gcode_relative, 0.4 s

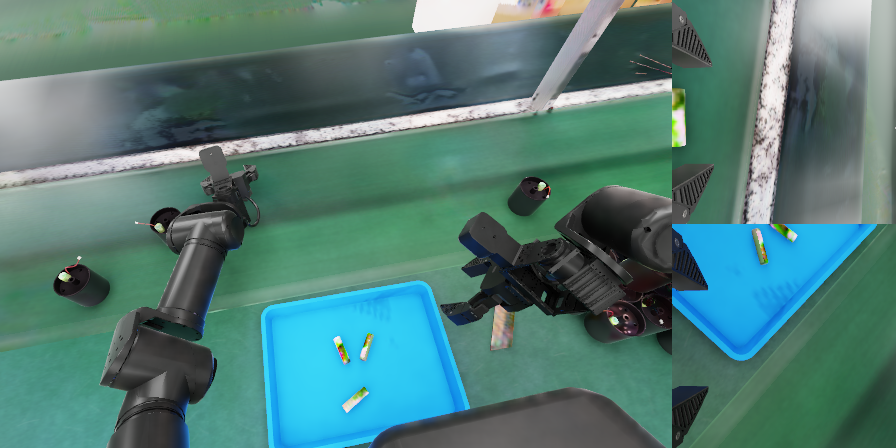R 311 -196 151, 25 24 -94, 68 -73 0, 87. L 773 247 45, 79 18 -59, 22 -98 -1, 87. Camera 142 73 784, 49 -10 -87, -19 -98 0

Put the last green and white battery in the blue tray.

T1 G91 G1 X0.0 Y0.0 Z0.0 A0.0 B0.0 C0.0 S87.6
T2 G91 G1 X0.1 Y-0.2 Z-4.7 A0.1 B0.0 C-0.1 S88.0
